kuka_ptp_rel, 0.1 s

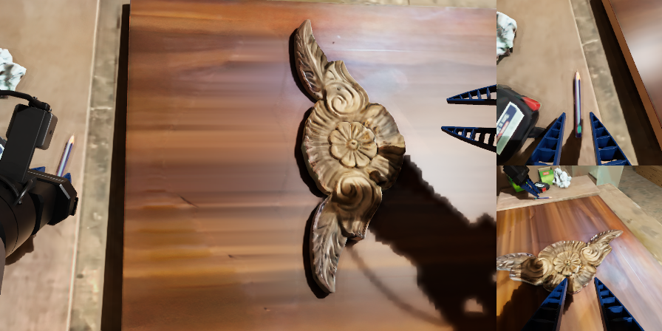R joints -11 -51 0 -114 89 -71 39, 359 -146 163, 25 75 -61, 95 -31 0, 37. L joints 18 45 13 -118 -126 -64 -78, 307 384 41, 49 -12 -86, -25 -97 -1, 31. Camera 153 202 719, 24 -13 -96, -3 -99 12

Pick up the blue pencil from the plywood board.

R: GRIP(36.4)
L: PTP_REL {A1 -0.18, A2 -0.21, A3 -0.33, A4 0.27, A5 -0.38, A6 0.08, A7 -0.07}
L: GRIP(30.2)
